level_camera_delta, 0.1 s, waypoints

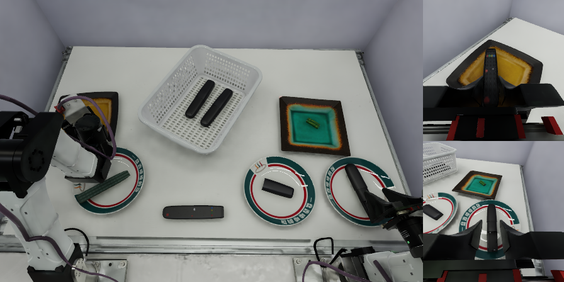R 428 625 186, -17 17 97, 98 -1 18, 43. L -395 674 417, -64 22 74, 76 0 65, 35. Camera 707, 1 88 47, 100 -1 0

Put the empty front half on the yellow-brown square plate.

R499500499500500501499 L500498501501500500465
